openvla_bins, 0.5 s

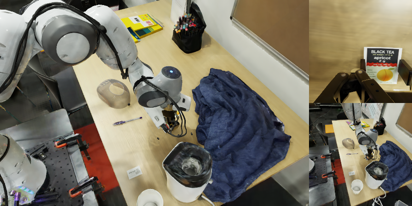R 61 104 1066, 0 63 78, -51 -67 54, 55. Camera 904, 0 -63 -78

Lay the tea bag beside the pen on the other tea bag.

127 128 129 127 128 128 129
